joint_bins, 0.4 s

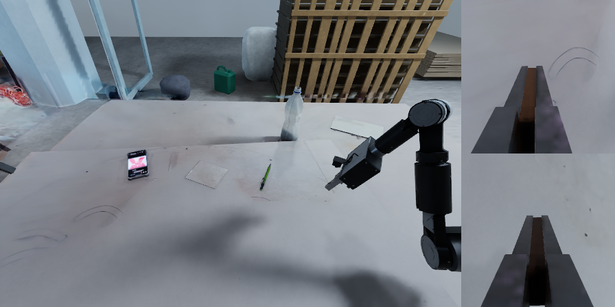R joints 151 -75 -98 -89 53 130 -21, 580 -303 125, 14 38 -91, 83 -55 -10, 0. L joints -71 17 72 -104 -125 61 -11, 576 619 199, 27 -40 -88, -9 -92 39, 0. Torso joints 495. Base. Head 0 39. Camera 128 0 621, 77 0 -63, 0 -100 0

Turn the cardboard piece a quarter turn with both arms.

128 128 128 128 128 128 128 0 128 128 128 128 128 128 128 0 128 144 130 127 128 128
